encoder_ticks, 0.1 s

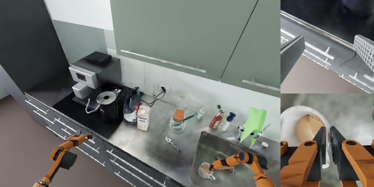R joints 108 -67 -90 -56 29 68 -16, 399 -479 116, 17 6 -98, 2 -100 -6, 6. L joints -81 -90 104 -101 16 46 -21, 558 381 283, 74 -1 -68, 1 -100 2, 73. Torso joints 240. Base. Camera 55 0 1098, 75 1 -66, 1 -100 0
3281,1289,1024,1410,2373,2825,1871,6,1130,1025,3235,902,2232,2571,1810,73,240,0,0,2048

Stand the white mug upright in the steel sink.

3286,1286,1021,1440,2374,2805,1861,0,1130,1025,3235,902,2232,2571,1810,73,240,0,0,2048
